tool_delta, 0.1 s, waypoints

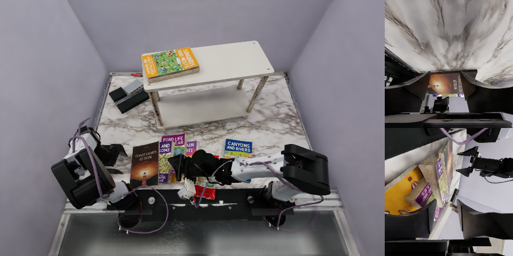R -72 747 245, -87 49 6, -49 -87 1, 58. L -328 819 268, 11 99 -2, 6 1 100, 79. Camera 851, 0 87 49, 100 0 0

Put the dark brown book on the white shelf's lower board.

R500499500501499500499 L499500500500499500501
